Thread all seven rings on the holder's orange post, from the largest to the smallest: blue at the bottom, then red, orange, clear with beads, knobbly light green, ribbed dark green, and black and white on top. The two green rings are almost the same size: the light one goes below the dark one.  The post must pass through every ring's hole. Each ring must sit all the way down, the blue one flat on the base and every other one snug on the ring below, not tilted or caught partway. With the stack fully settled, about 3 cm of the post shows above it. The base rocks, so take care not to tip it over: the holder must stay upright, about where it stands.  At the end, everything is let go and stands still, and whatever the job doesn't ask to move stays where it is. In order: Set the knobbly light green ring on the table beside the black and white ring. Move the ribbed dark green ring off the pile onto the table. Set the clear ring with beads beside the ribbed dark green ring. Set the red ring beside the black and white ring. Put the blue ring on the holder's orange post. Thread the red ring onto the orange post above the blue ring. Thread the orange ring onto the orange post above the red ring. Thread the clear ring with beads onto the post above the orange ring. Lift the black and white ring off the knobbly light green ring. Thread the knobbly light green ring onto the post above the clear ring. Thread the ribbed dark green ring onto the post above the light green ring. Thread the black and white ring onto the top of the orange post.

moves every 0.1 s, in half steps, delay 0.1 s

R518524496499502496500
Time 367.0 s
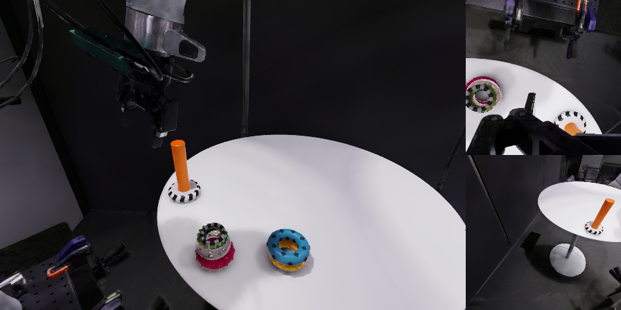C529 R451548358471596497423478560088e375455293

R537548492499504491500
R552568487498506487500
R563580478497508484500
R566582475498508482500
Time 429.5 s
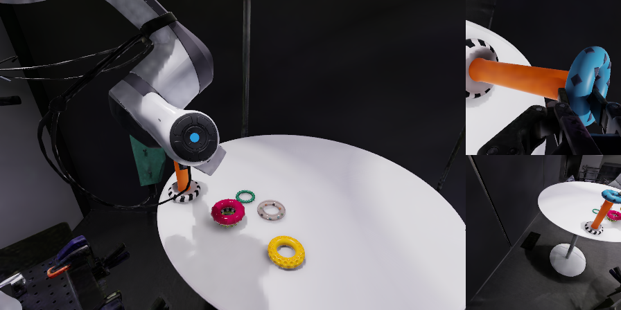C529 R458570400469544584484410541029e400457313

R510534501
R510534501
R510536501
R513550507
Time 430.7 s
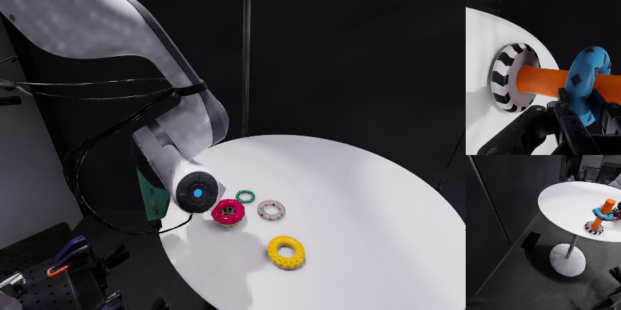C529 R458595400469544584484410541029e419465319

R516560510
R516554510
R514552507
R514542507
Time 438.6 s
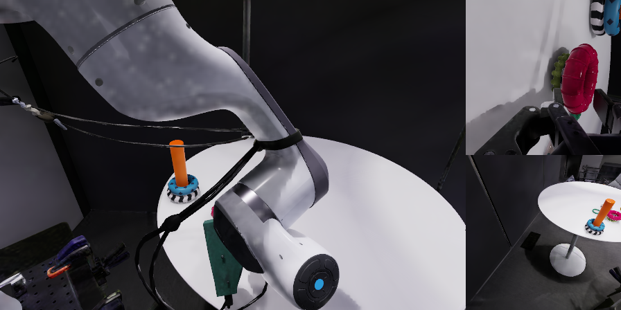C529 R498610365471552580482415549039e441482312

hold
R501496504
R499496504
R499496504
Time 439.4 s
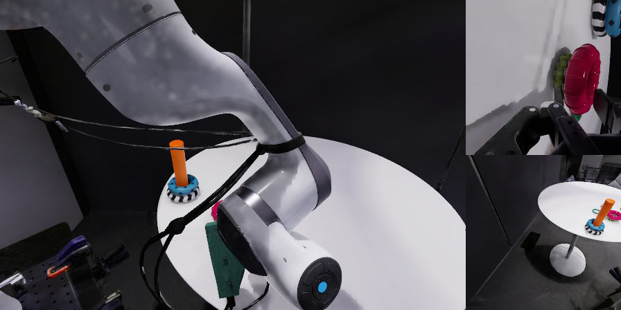C529 R498610365470552580481414548039e442483313

hold
R497496501
R497496501
R492502510
R490506516
R488510521
R489512519
R490516517
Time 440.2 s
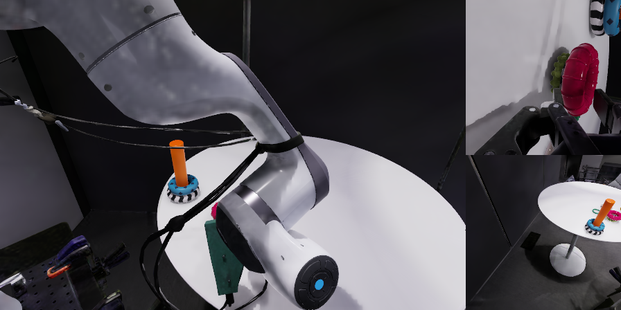C529 R497610367470551581482414547039e442483313

R492518516
R493520514
R496520511
R497522509
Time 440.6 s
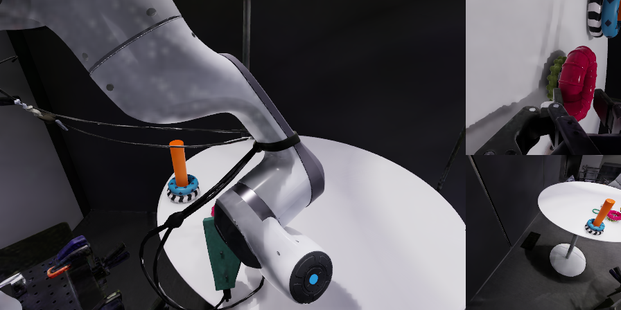C529 R496610369470550581482414547039e442483314

R499522510
R499520508
R500520506
R501518504
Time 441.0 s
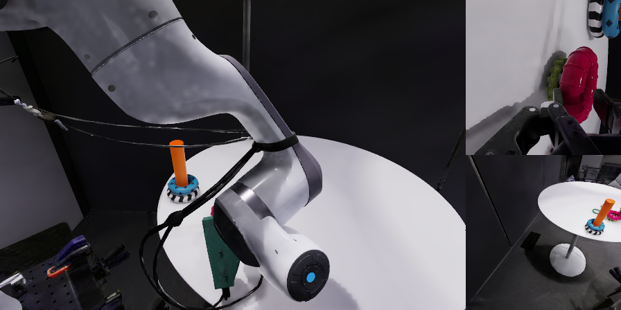C529 R496611370469550581483414547039e442483315

R501518504
R501518504
R501518504
R499514504
R500508500
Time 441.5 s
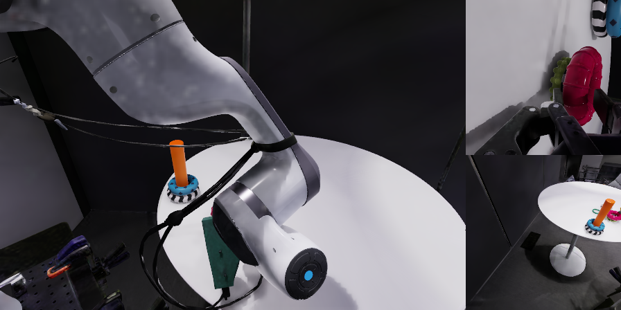C529 R496613371470552580482414548039e442484315

hold
R503498497
R503496497
R503496499
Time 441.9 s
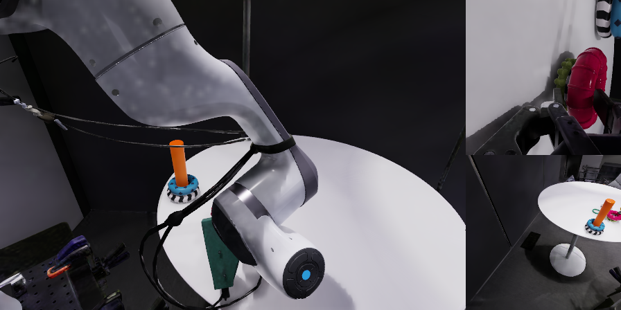C529 R496613371470552580481415548039e442484315

hold
hold
hold
hold
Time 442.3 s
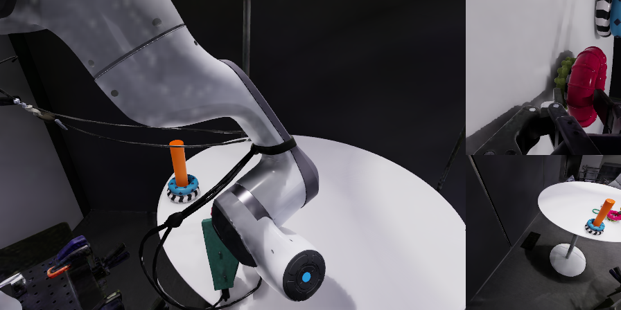C529 R496613371471552580482414548039e443484315

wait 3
R501498498500498500462
R501498498500498500462
R501498498500498500465
R501498498500498500473
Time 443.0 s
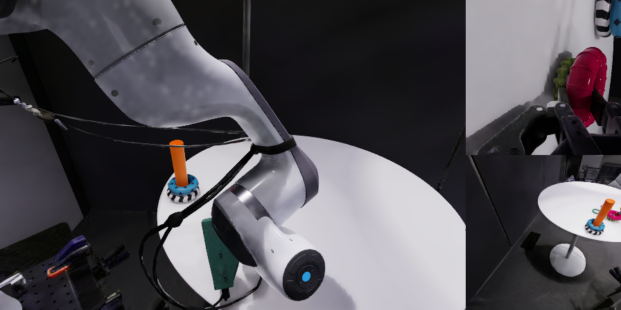C529 R496613371471552580482414548028e443484315

R501498498500498500473
R500498500500498500473
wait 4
R496488499
R496476499
R493438502502500501490
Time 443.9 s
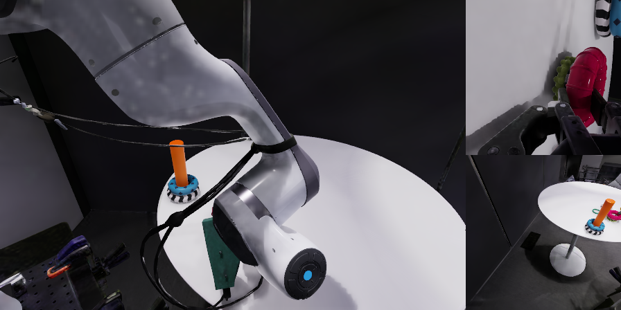C529 R496612371470552580481414548028e442483314

R488402504504500501490
R471372509505502504490
R455356512504504506490
R434354519504504508490
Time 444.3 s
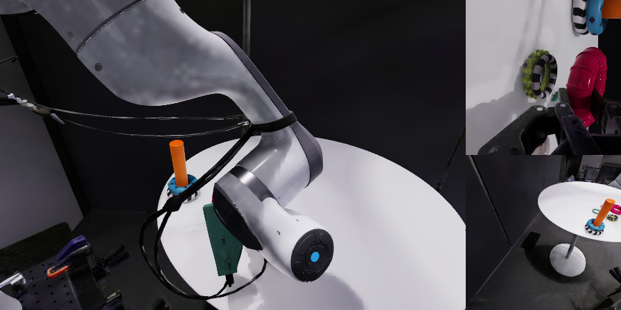C529 R496598373470549582479413544028e436477313

R420358527504504508490
R405370540504502508490
R395380550504502508490
R389394562504504508490
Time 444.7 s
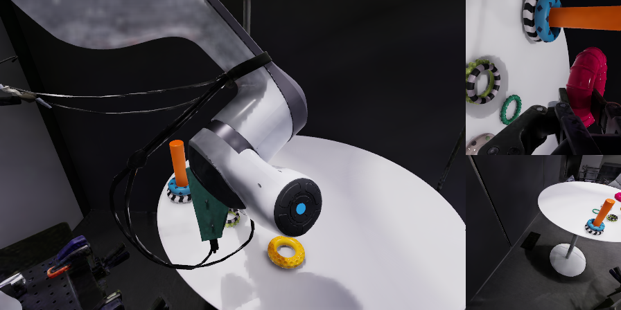C529 R488580377468545583480411541028e424467312

R386404570506506508490
R392426570506508506490
R404446566506508506490
R420466557502510505490
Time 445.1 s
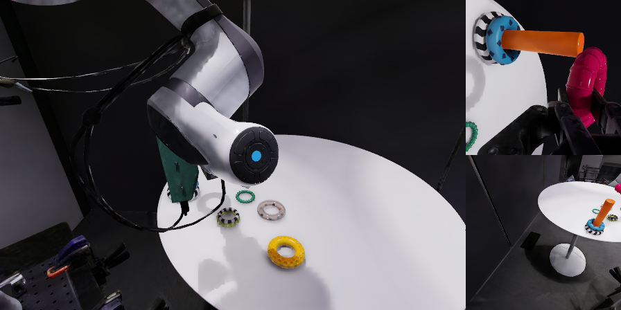C529 R473566387465541584482409537028e409460311

R443482541501510504490
R456500535499510504490
R466510530499510504490
R473516529499510504490
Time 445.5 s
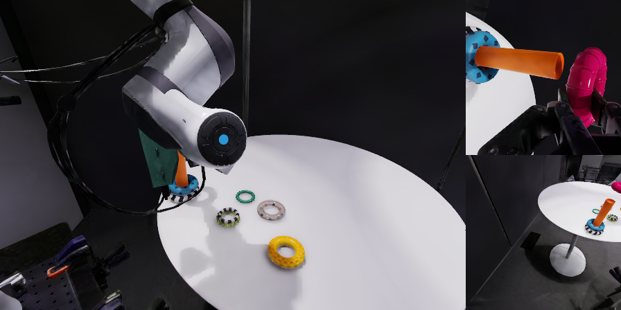C529 R463563394465540585483408536028e402457311

R477518528499510502490
R481516525499510502490
R484514520500508500490
R487514519500508500490
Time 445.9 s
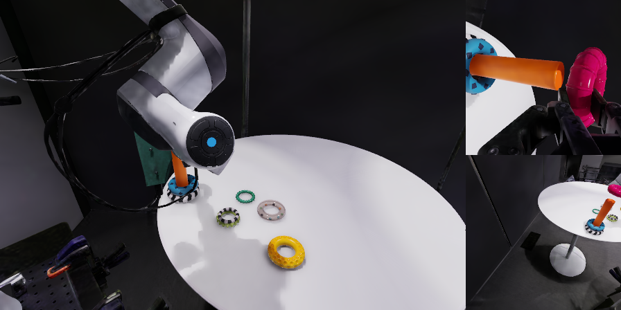C529 R460565397465539585485408536028e401457312

R490514517501508498490
R490514517501508498490
R490514516501508498490
R493510513500506500490
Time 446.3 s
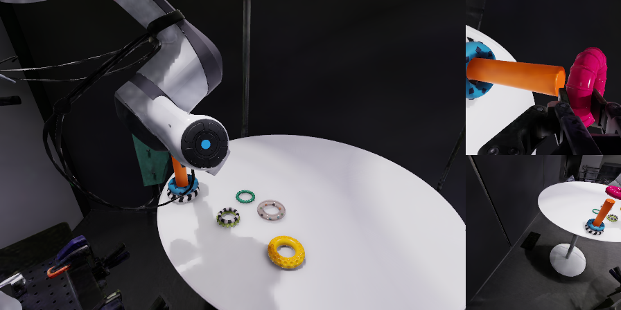C529 R458566399465539586485408535028e401457312

R497508509500506500490
R499508508500506500490
R500508506500506500490
R500508506498506499490
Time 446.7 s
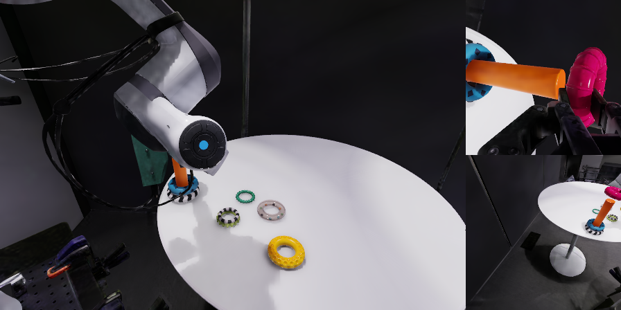C529 R458566400466538586485408535028e401457313

R500508506498506499490
R499504504
hold
hold
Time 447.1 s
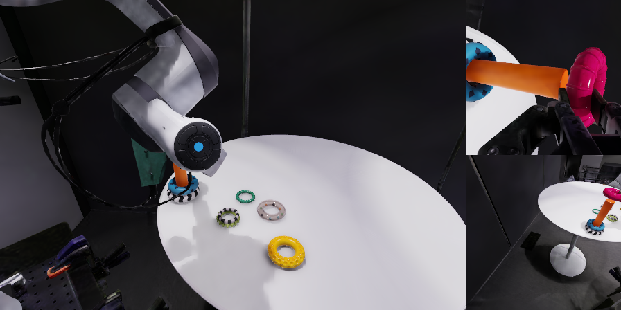C529 R458567401468539586486408536028e401457313

R501496498
R501496498
R501496498
hold
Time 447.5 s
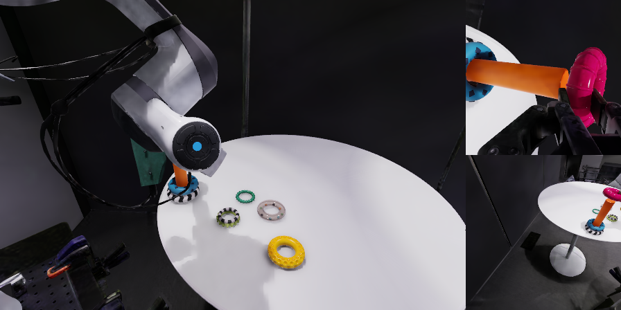C529 R458567401468539586485408536028e400457313

hold
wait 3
R501510498
R501518498
R503522499
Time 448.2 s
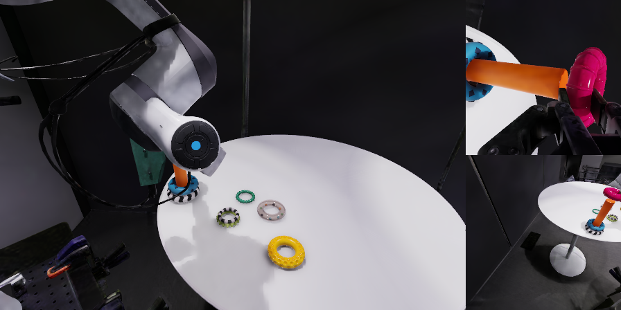C529 R458567400468539586486408537028e400457313

R504524501
R506530502
R505536504
R505538504
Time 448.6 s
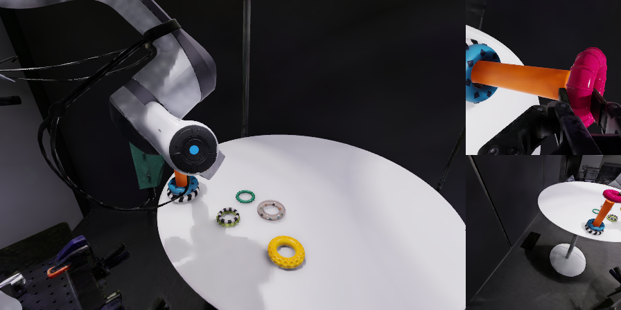C529 R457569400468540586486408537028e401457313

R505538504
R504540506
R506542506
R509556510
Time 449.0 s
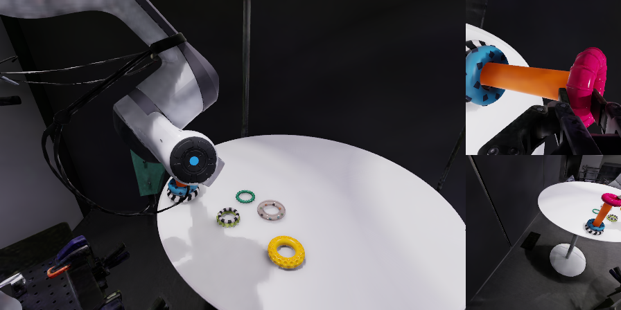C529 R457574400469540586486408537028e405458314

R514570514
R514584515
R515590516
R515594516
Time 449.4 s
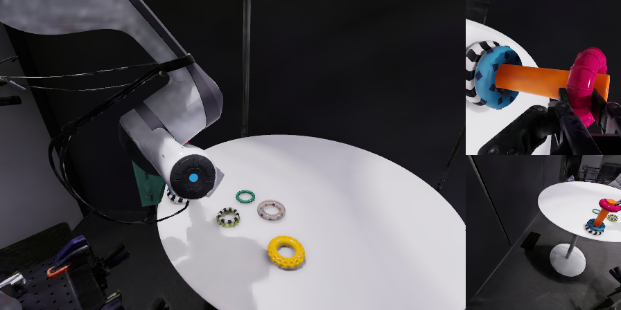C529 R457583400469540586486408537028e411461317

R515592516
R514570514
R514564514
R514558514
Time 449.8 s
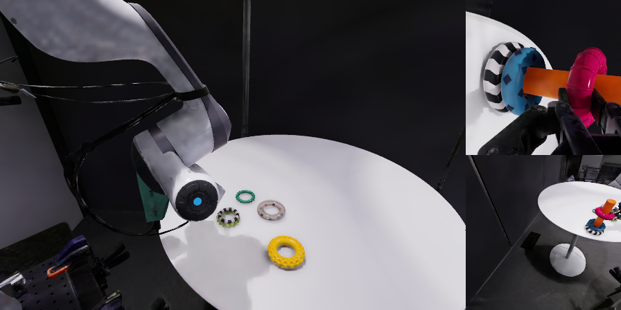C529 R457593400469540586486408537028e419466320

R514556514
R512546513
R511542510
R511536506
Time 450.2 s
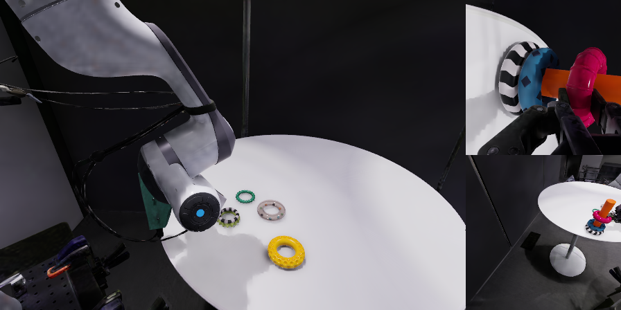C529 R457598400469539586486408537028e423468322

R511528506503498499514
R511522506503498499509
R511518506503498499509
R511514506
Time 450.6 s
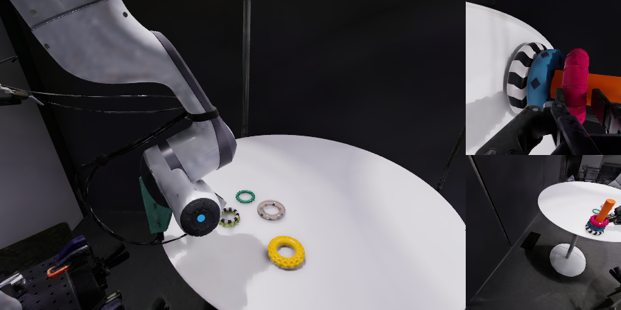C529 R457600400468539586486408537036e425470323

R513512507
R511512506
R508508503
R502506501
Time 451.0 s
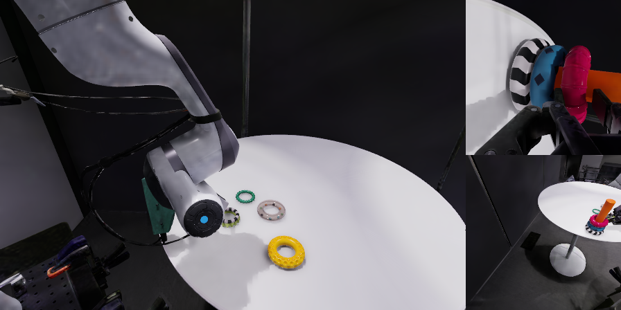C529 R459602401468539586485408536036e426471323

R500502500
R496502499
R496502499
R498502493
R500500487
R502500484
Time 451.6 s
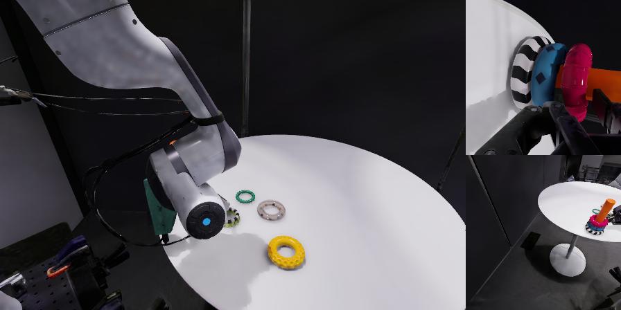C529 R459602401468538587485408536036e427472323

R504498478
R503494480
R499490485
R497488490
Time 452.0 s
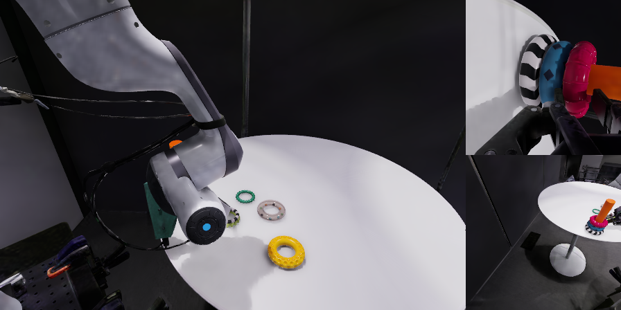C529 R461603398470539587486408537036e428472323

R494486492
R494486494
R494486494
R498486495
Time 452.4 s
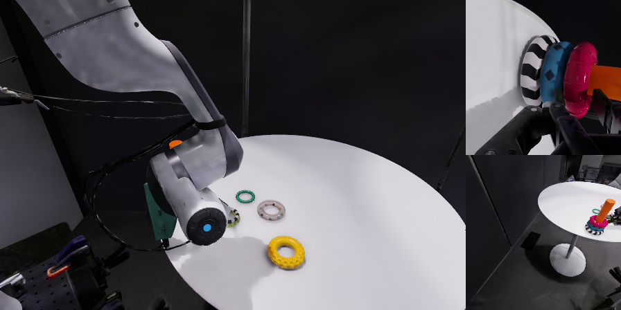C529 R460603398468539586485408536036e428472323

R499488496
R501490496
R501490498
R498492499
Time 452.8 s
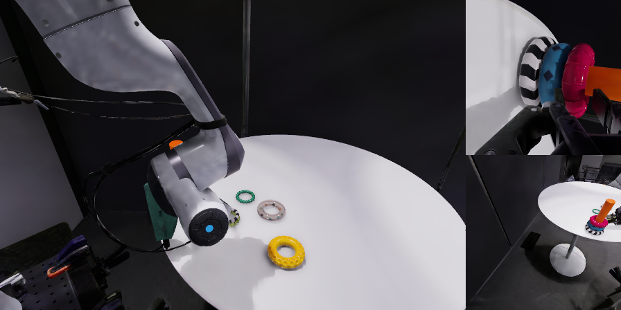C529 R460602397468538587485408535036e428472322

R497494501
R496496501
R494500500
R494500500
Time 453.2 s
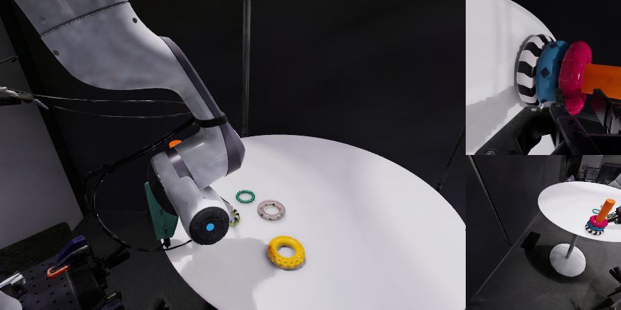C529 R461601398468538587485408535036e427471322

R494502500
R494502500
hold
hold
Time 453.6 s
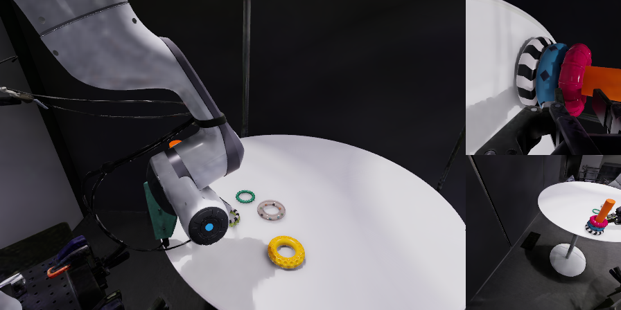C529 R460601398468538586486408536036e427471322

hold
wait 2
R524482487492506512500
R544462473483512524500
R564458457478514532500
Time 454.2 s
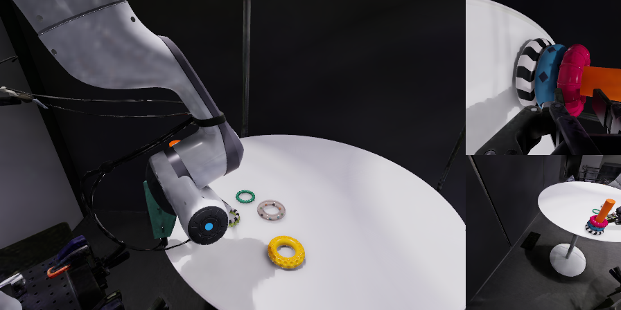C529 R461600396467539586492408539036e426470321

R583460447475516534500
R569474457482512526500
R569486457484512528540
R567494456482514532540
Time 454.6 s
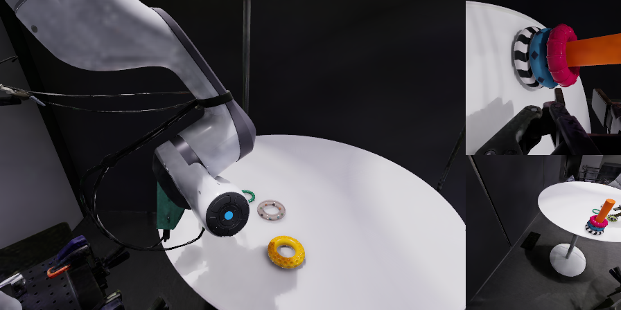C529 R470594389468544584506413548038e424468318

R557500465486510527540
R565502460485510529540
R571506455484512533533
R564512463486510527524
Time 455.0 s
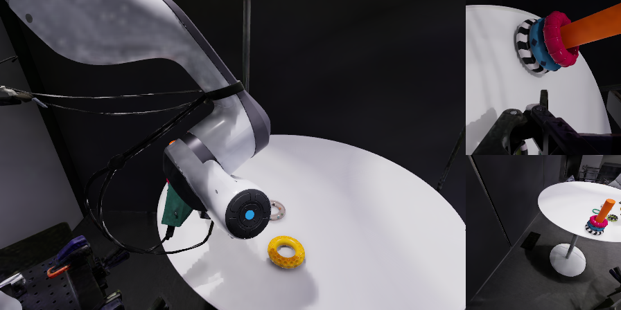C529 R478592383469547582522419555069e424468316

R570516459485512529516
R573518456484512533507
R561518465485508529500
R567522460485510531500
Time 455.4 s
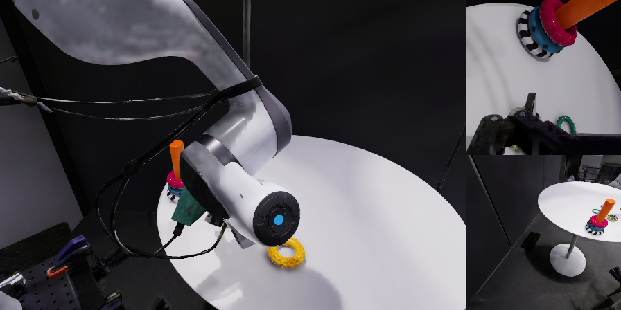C529 R488592375469550581539429559088e428470315

R573524456482512532500
R562524463486510527500
R568526458484510528500
R572528453482512532500
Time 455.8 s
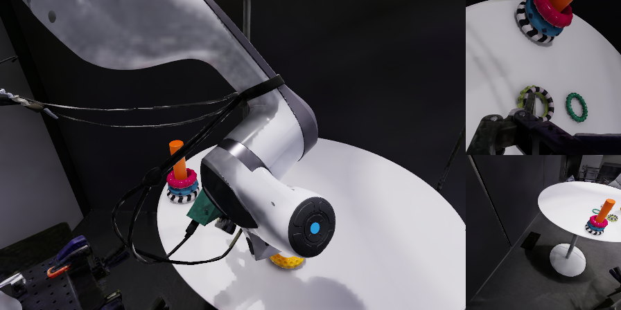C529 R496593368468552579553440561088e432473314

R562526463484510528500
R568530458483512530500
R572534453482512532500
R562532463484510526500
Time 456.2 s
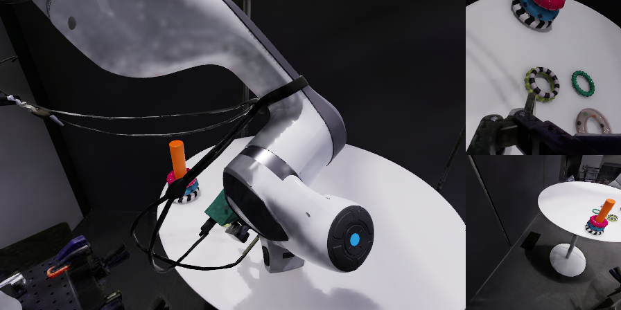C529 R505594361468555577566454560088e436477313

R566536458484510528500
R569540455480512531500
R560536464484510526500
R565542461484512528500
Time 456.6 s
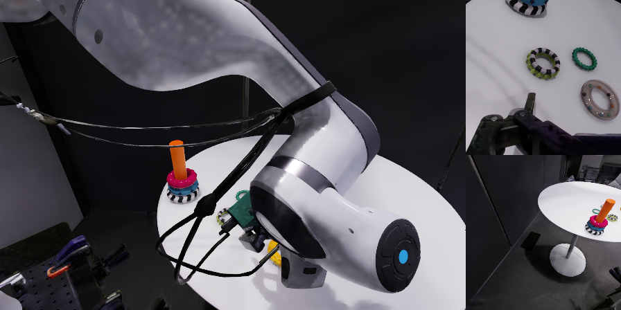C529 R512596355468557576575466557088e441482312

R566546458480514531500
R557544465482510527500
R560552462482510527500
R560556464482510527500
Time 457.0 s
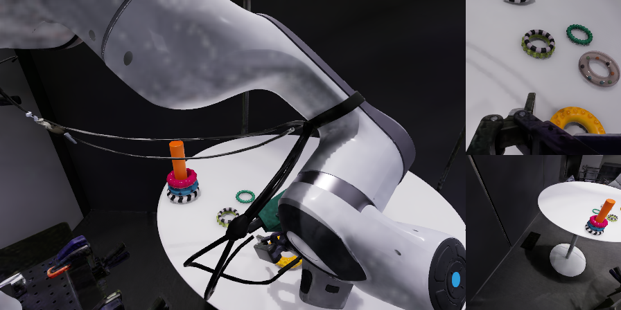C529 R521599348468560574584483551088e447489311

R554554468482508526500
R542560477486504521500
R533562486490500516500
R524560494494498511500
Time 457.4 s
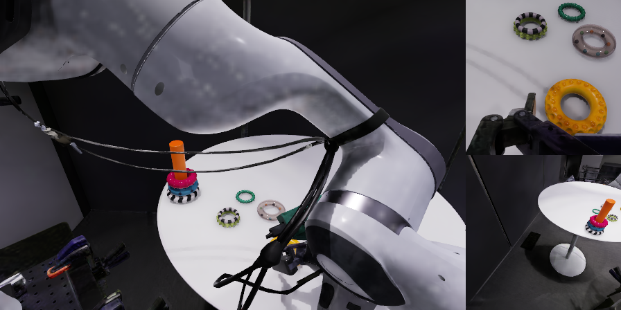C529 R528605343467561572589494545088e451496310

R518556496495496509500
R515548499497496508500
R515540501497496508500
R513536500498496506500
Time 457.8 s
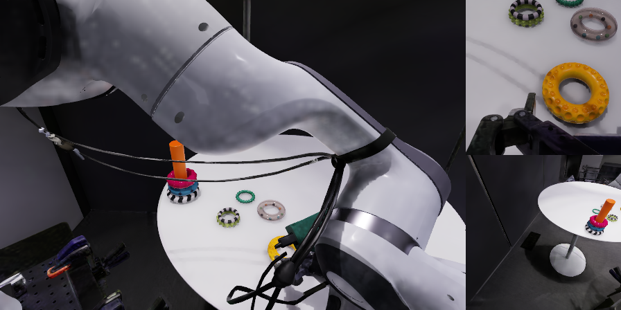C529 R530610341467562571590497544088e454501310

R512536502498496506500
R512536502498496506500
R509532503498494506500
R506528506501494504500
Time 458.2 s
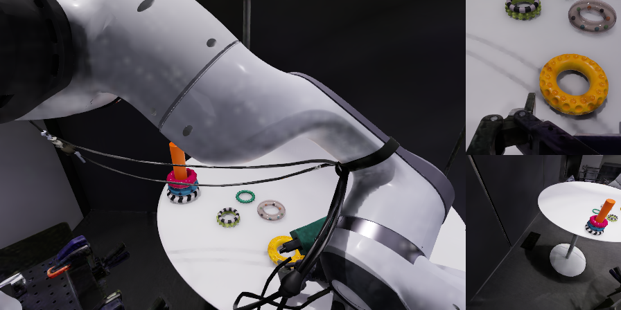C529 R531612341467562571590499543088e455503309

R504524508501494504500
R502520507501494504500
R501518509501494504500
R501518509499494504500
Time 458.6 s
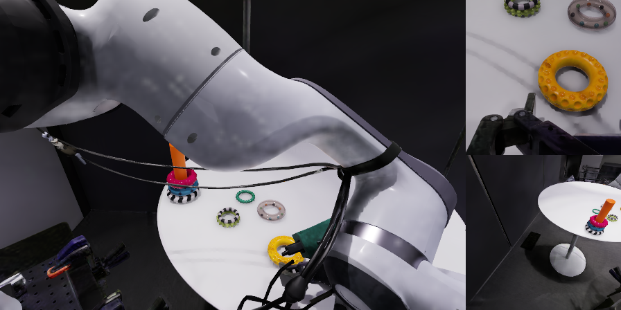C529 R532613341466562571590499544088e456505309

R502518507
R502514505
R501508503
hold
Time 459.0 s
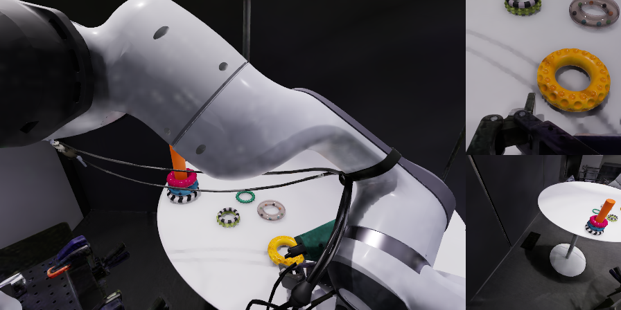C529 R532616341464561570589501545088e457508309

hold
R498496499
R498496499
R496498499
